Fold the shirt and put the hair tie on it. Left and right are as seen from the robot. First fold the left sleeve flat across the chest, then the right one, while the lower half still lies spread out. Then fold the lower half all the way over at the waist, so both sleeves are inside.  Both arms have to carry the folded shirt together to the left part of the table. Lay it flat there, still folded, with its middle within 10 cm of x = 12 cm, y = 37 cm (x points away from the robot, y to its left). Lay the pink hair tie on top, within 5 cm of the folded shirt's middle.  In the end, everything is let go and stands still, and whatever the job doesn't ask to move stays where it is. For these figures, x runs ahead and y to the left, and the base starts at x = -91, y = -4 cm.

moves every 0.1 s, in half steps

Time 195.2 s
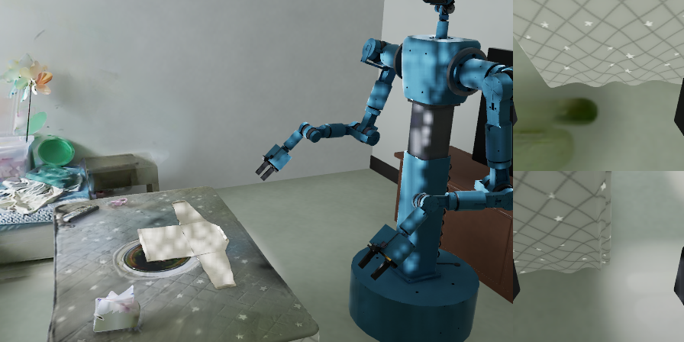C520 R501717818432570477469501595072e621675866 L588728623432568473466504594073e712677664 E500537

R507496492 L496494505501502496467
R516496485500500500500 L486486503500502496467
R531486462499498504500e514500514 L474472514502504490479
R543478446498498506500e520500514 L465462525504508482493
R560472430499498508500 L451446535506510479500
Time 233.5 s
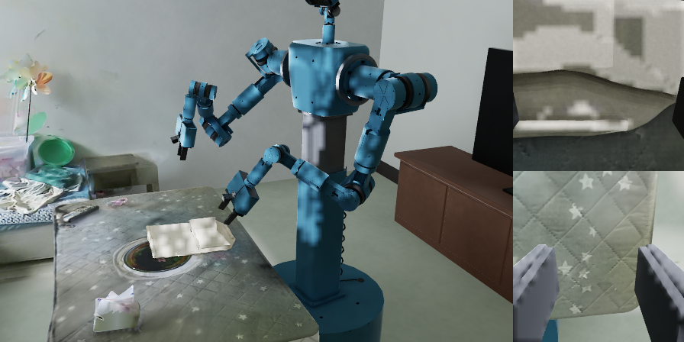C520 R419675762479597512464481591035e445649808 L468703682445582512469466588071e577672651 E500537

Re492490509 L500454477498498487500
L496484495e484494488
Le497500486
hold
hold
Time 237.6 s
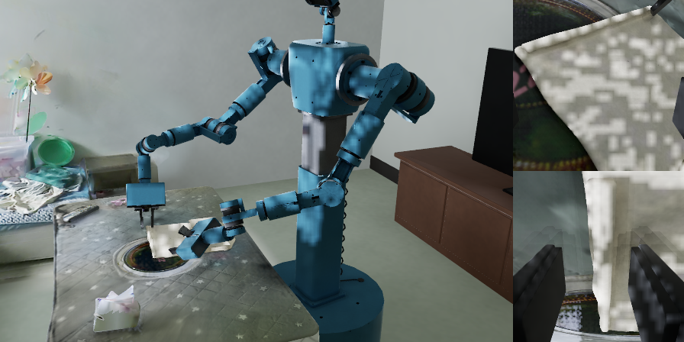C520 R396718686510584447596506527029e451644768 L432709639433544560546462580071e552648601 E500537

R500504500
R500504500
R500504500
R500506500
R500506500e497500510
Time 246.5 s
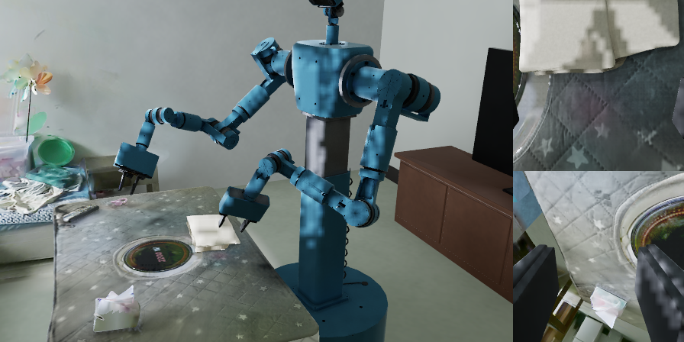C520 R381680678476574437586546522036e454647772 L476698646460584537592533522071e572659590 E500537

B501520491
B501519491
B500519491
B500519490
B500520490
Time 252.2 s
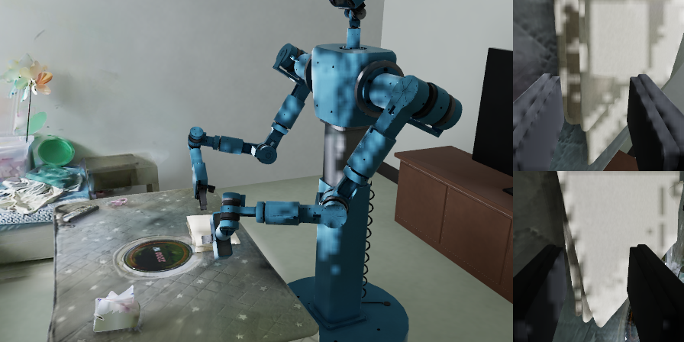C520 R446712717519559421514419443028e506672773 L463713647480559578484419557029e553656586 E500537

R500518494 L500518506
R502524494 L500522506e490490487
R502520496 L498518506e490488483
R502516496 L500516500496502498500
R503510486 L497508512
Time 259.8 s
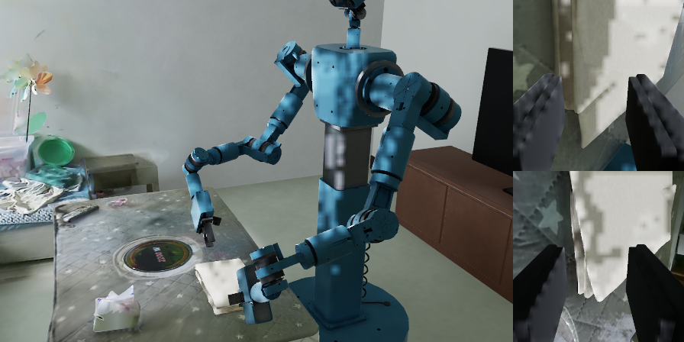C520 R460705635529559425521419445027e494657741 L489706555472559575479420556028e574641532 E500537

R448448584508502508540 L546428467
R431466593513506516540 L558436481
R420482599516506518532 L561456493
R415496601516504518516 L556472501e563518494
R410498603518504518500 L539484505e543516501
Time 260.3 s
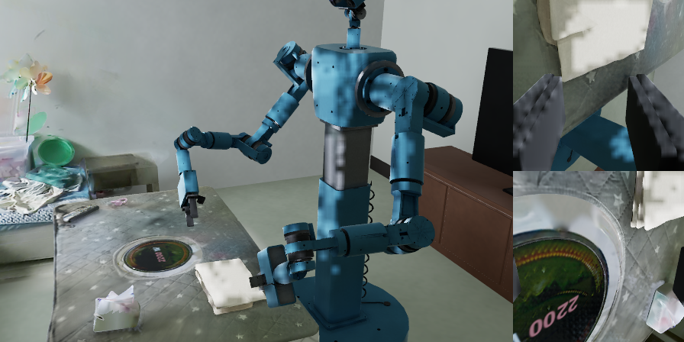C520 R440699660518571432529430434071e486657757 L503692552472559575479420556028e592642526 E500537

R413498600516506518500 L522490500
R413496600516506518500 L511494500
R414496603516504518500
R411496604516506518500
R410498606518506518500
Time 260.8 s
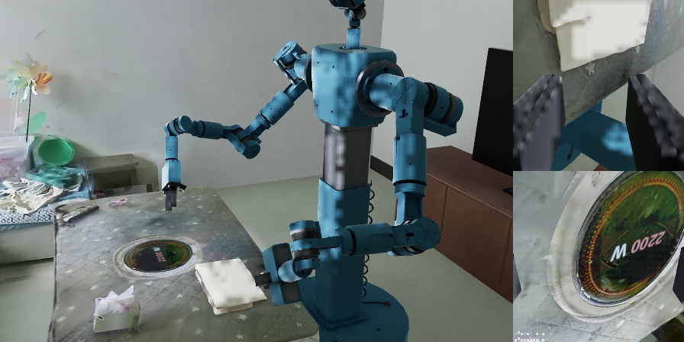C520 R417698688502583444536447423071e477653769 L505692553472560575479420556028e595643526 E500537

R411496604518504518500
R411494604516506518500
R411496604516506518500e480482528
R416498604516504518500e482482523
R415494601516506518500
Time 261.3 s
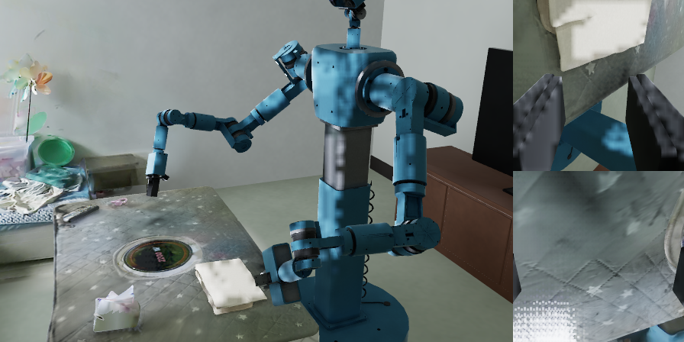C520 R394698715485590459541467415071e471648779 L505692553472560575479420556028e595643526 E500537

R413496605518506518500
R413496605516506518500
R416496602517506516500
R413494605519506517500
R411494604516504518500
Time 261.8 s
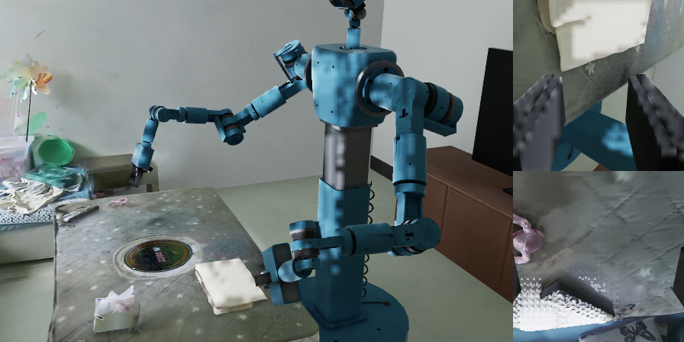C520 R370697743468591475540489409071e465641786 L505692553472560575479420556028e595643526 E500537

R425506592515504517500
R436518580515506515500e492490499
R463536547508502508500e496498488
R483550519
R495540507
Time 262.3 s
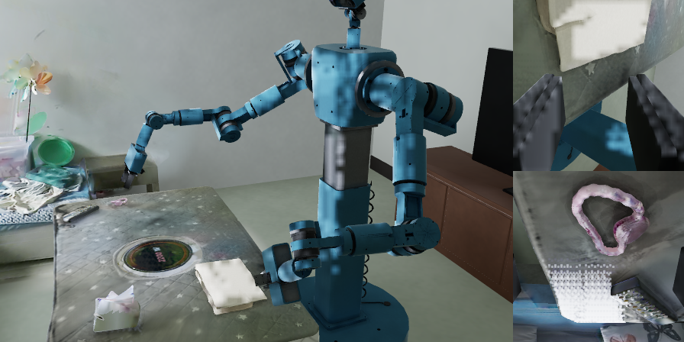C520 R359705758460590483538500408071e463638786 L505692553472560575479420556028e594643525 E500537

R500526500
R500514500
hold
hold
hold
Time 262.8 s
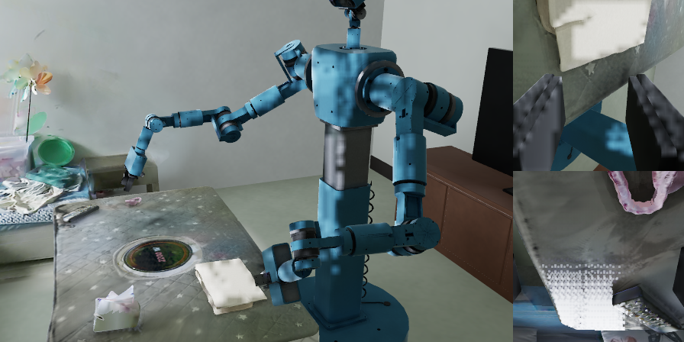C520 R358707758459590483539500408071e463638785 L505692553472560575479420556028e595643525 E500537

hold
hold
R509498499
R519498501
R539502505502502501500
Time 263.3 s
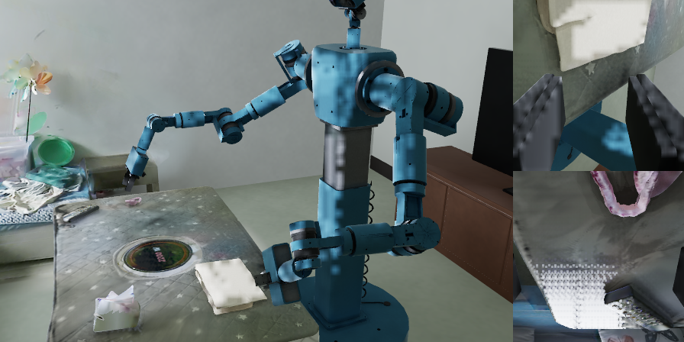C520 R361707757459590482539500408071e466641787 L505692553472560575479420556028e595643526 E500537

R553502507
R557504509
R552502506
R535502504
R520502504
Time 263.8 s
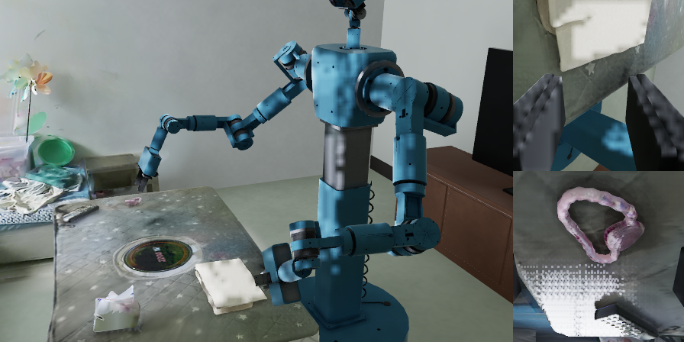C520 R373707758459590483538500408071e475649795 L505692553472560575479420556028e595643525 E500537

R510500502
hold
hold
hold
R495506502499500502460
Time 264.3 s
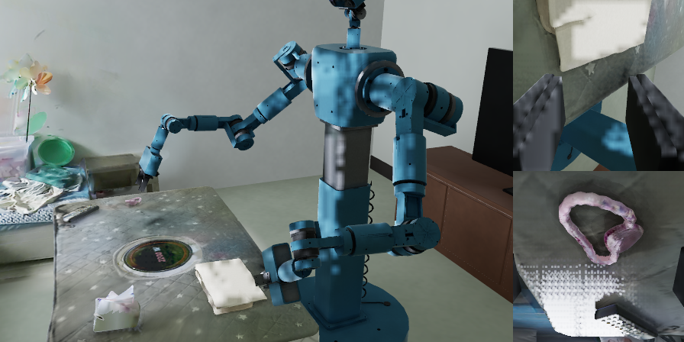C520 R374707758459589483538500408065e476650796 L505692553472560575479420556028e594643525 E500537

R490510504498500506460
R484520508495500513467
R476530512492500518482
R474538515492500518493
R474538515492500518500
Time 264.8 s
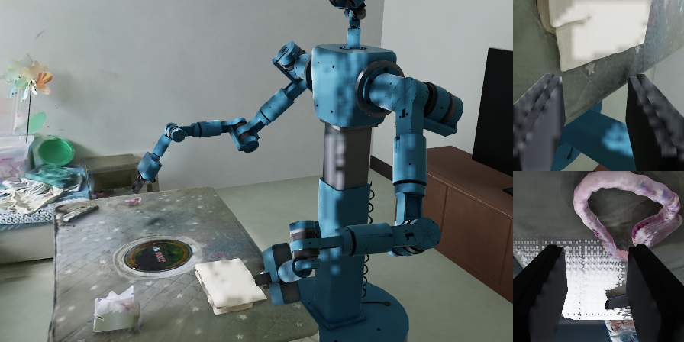C520 R367713761446581478538500408027e481654798 L505692553472560575479420556028e595643525 E500537

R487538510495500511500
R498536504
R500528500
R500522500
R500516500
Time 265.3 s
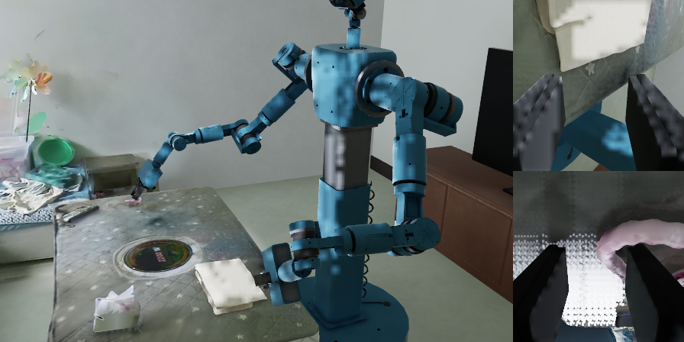C520 R366721763443579477538501407026e483655797 L505692553472560575479420556028e594643525 E500537

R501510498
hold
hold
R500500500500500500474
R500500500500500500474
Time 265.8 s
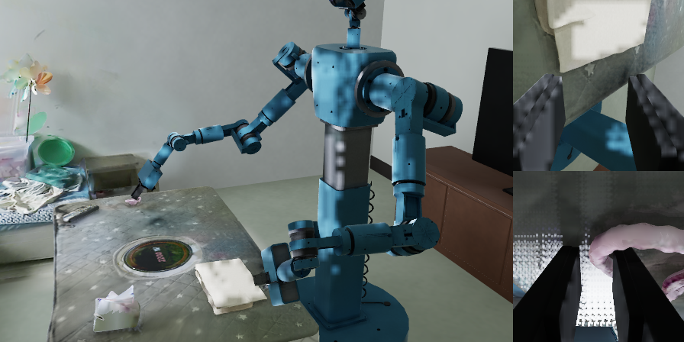C520 R366721763443578477537500407011e483656797 L505692553472560575479420556028e594643525 E500537

R502500501500500500485
R500500500500500500494
R500500500500500500494
R500500500500500500494
R500494500
R500488500
R500474500
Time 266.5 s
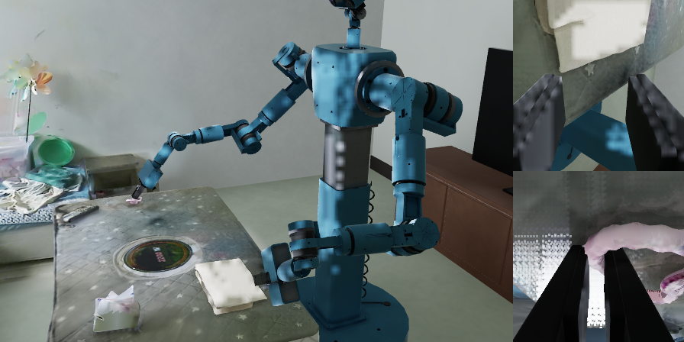C520 R366720762443579477538500407007e483656797 L505692553472560575479420556028e594643525 E500537

R500462500
R497458501
R497460501
R498476499
R498492499e500504494
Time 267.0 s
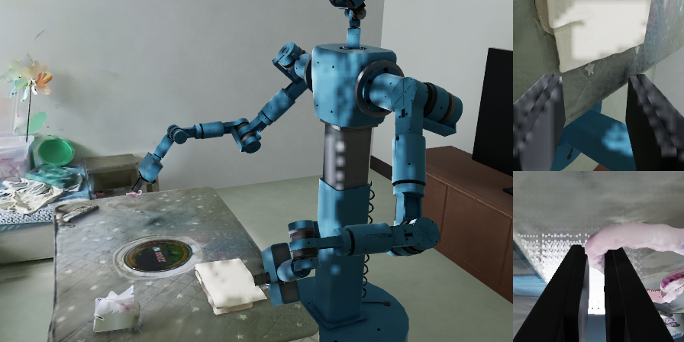C520 R367713763444579477538500407007e483655799 L505692553472560575479420556028e594643525 E500537

hold
hold
hold
hold
R506494490500498500494
R514488477500496500494
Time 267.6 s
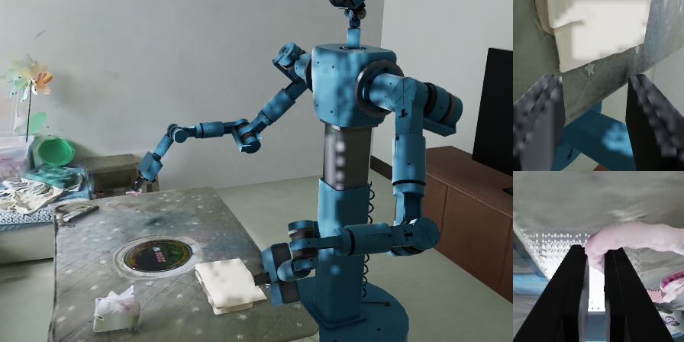C520 R367711762443579477538500408007e483656799 L505692553472560575479420556028e594643525 E500537

R531476452499492502494
R543466431499488502494
R560458408498484499494
R569452390497482501494
R572466383498480504494e528528453
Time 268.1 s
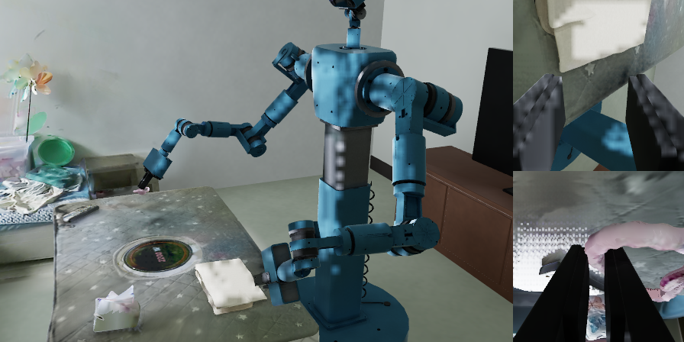C520 R381701739446578468550500414007e488659795 L505692553472560575479420556028e594643525 E500537

R577482376499480502494e531530441
R579496370497480501494
R579504372497478501494
R580506373498478499494
R582504374498480499494e536520428
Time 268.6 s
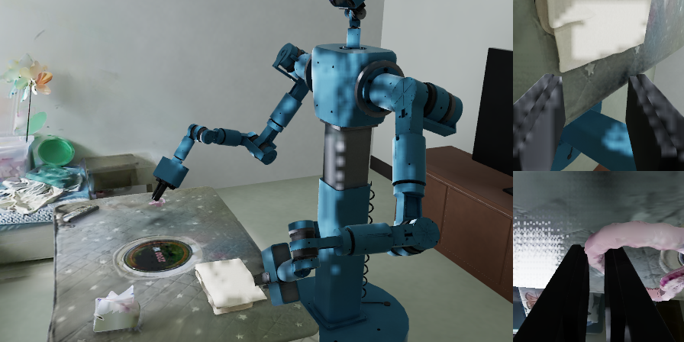C520 R402700706453577458566500425007e495665780 L505692553472560575479420556028e594643525 E500537

R581504371497480501494e541520422
R583504368497478501494
R581504371497478501494
R580504375497480501494
R583504372497478501494e530500428
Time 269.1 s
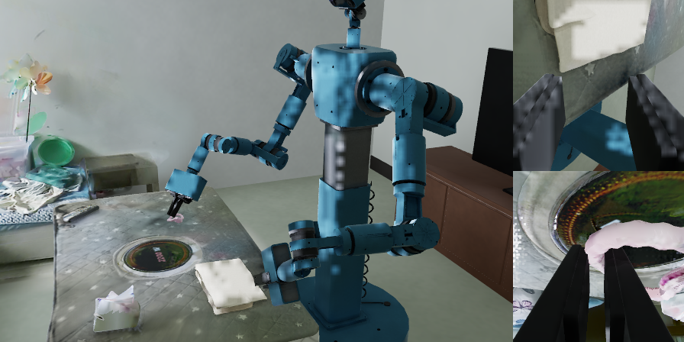C520 R423701672461576448579499439007e503668762 L505692553472560575479420556028e594643525 E500537

R580504375497478501494e526494431
R580504373497480501494
R580502373499480502494
R582502374500478500494
R582504376498478499494
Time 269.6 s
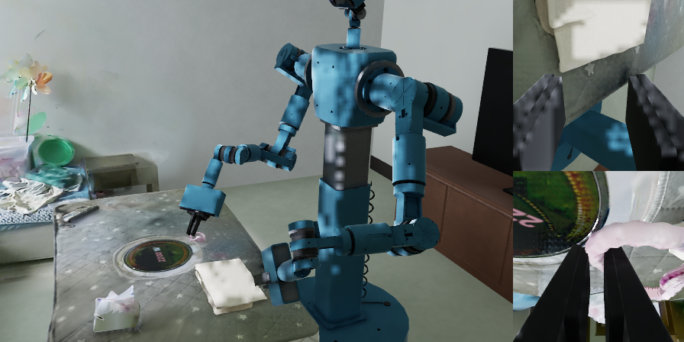C520 R445703638471575440590499456006e508664744 L505692553472560575479420556028e594643525 E500537

R579504377497480501494e495470439
R580502373499480502494e489462437
R573502381499480502494
R576500378499480502494
R562512402499482502494
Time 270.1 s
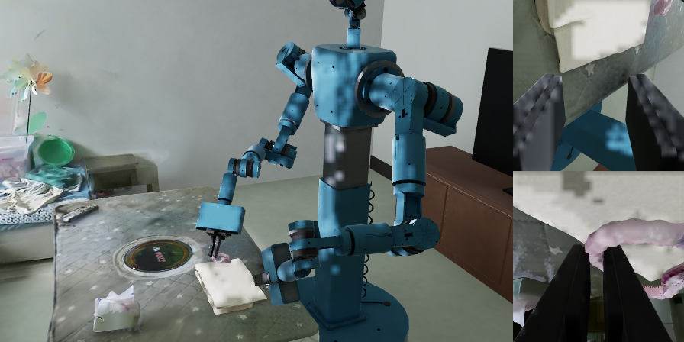C520 R466705605483573434597499474005e507654726 L505692553472560575479420556028e594643525 E500537

R542524429498486504495
R520540463501494503500
R505548487
R502538496
R500524500
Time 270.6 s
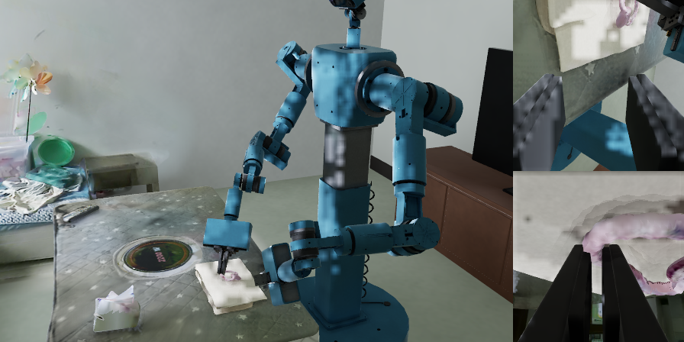C520 R471714597485573433598500479005e502647720 L505692553472560575479420556028e594643525 E500537

R500512500500500500522
R499502502500500500522
R500498500500500500514
hold
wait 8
R499488502
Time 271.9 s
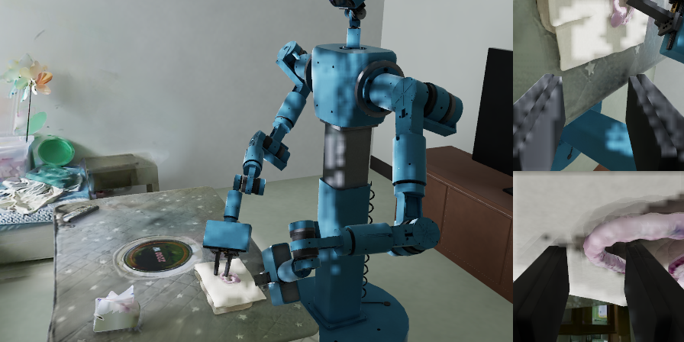C520 R471715597485573433598500479026e501646721 L505692553472560575479420556028e594643525 E500537

R500478504
R501454509
R501432513e453494530
R490432541498500499517e438502555
R478440569499500502517
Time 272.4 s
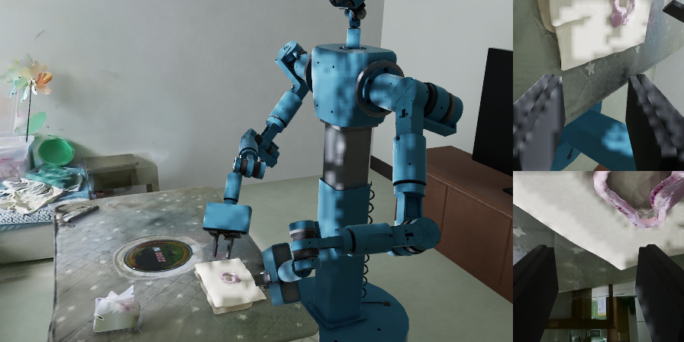C520 R470700604486573433598500479039e492647730 L505692553472560575479420556028e594643525 E500537

R472454588499500502507
R465468605
R461476609
R465478600
R469482585
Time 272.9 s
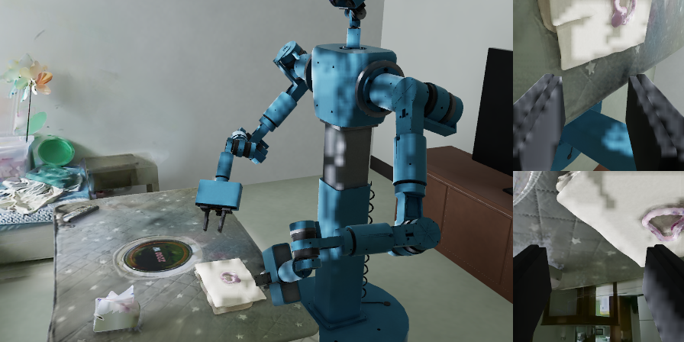C520 R461692630485573433598501478043e482652753 L505692553472560575479420556028e595643525 E500537

R476484568e496514557
R484490543e502512536
R492494525
R497498512
R498500504
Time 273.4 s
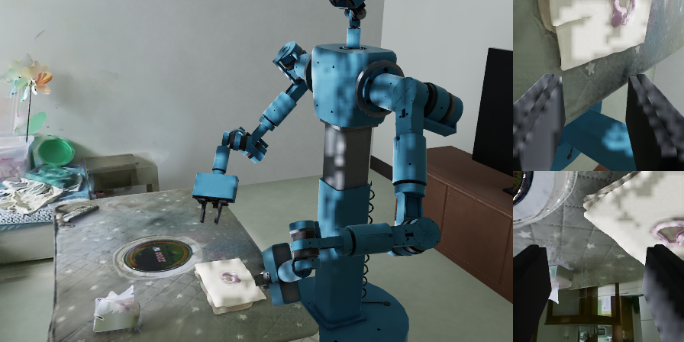C520 R459690638485573433598500478043e481654761 L505692553472560575479420556028e594643525 E500537

hold
hold
hold
hold
hold
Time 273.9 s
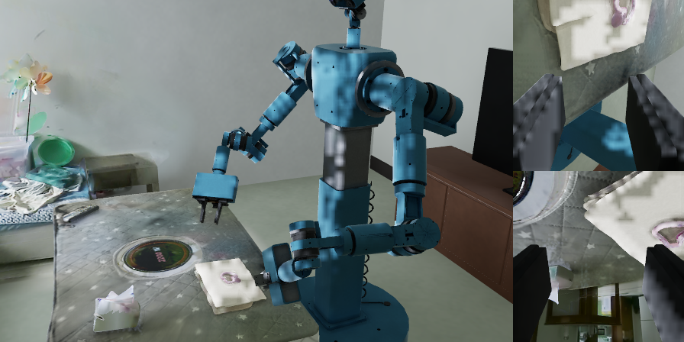C520 R459690638485573433598501478043e481654761 L505692553472560575479420556028e594643525 E500537

hold
hold
hold
hold
hold
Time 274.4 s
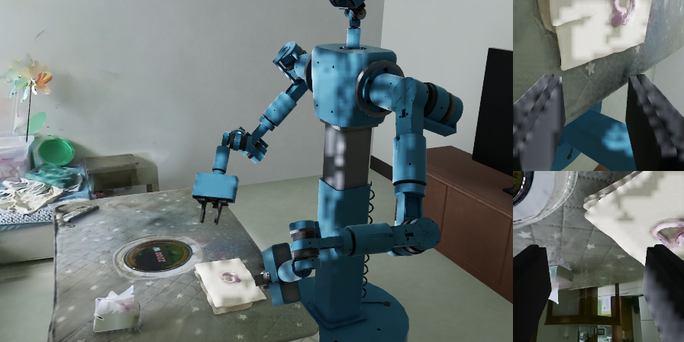C520 R459690638485573433598501478043e481654761 L505692553472560575479420556028e594643525 E500537

hold
hold
hold
hold
hold
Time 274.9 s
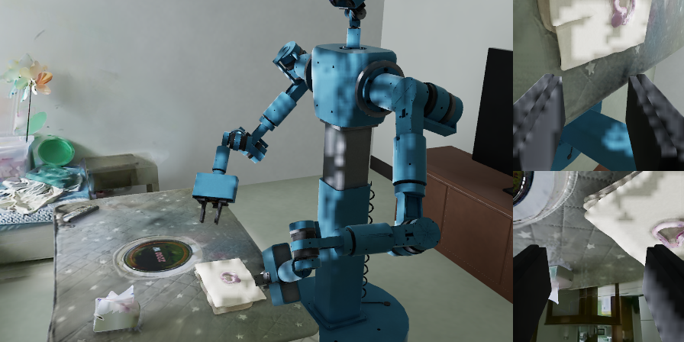C520 R459690638485573433598501478043e481654761 L505692553472560575479420556028e594643525 E500537

done
